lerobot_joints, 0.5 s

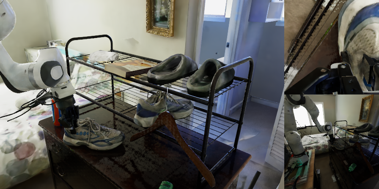R joints 27 6 -7 -143 -21 150 92, 457 155 79, 11 -14 -98, 79 61 0, 21. Camera 112 -642 576, 63 68 -38, 73 -68 0
{"j1.pos": 27.4, "j2.pos": 5.9, "j3.pos": -6.6, "j4.pos": -142.8, "j5.pos": -20.8, "j6.pos": 150.3, "j7.pos": 92.2, "grip.pos": 23}

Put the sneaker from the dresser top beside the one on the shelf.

{"j1.pos": 27.1, "j2.pos": 5.3, "j3.pos": -6.4, "j4.pos": -143.1, "j5.pos": -20.8, "j6.pos": 150.2, "j7.pos": 91.6, "grip.pos": 0}
